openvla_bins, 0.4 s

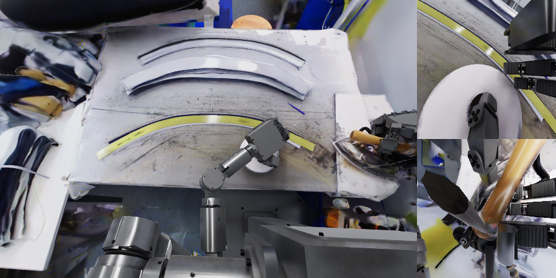R 602 22 651, 0 73 69, -56 57 -60, 29, tips -59 -69 135, -65 -107 130, -38 -117 124, -6 -89 61. L 212 10 728, -9 22 97, 50 -84 24, 38, tips -56 82 129, -68 143 127, -30 129 118, -11 105 32. Camera 747, -2 -33 -94

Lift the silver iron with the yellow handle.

124 125 117 119 125 131 0 129 127 127 128 129 127 128 127 129 128 128 128 128 128 128 128 128 128 68 128 128 128 128 128 128 128 129 128 128 128 128
